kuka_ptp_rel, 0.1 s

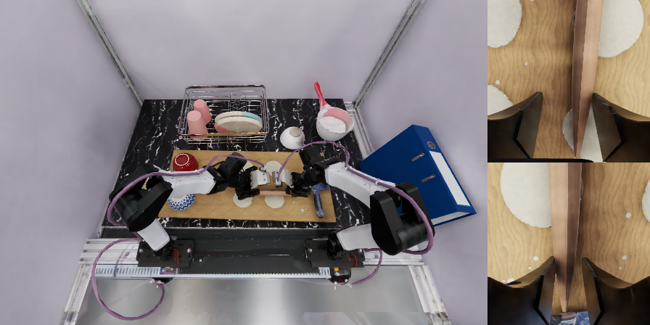R joints 20 82 41 -36 -26 -69, 223 -176 39, 6 48 -87, 100 1 7, 31. L joints -47 98 47 2 23 33, 236 -15 43, 14 -71 -69, -99 -7 -13, 56. Camera -121 11 854, 51 1 -86, 0 -100 -1

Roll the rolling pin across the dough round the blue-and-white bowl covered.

R: PTP_REL {A1 0.02, A2 -0.11, A3 -0.10, A4 0.06, A5 -0.02, A6 -0.02}
R: GRIP(30.3)
L: PTP_REL {A1 -0.03, A2 0.05, A3 0.03, A4 0.00, A5 0.01, A6 0.10}
L: GRIP(55.5)
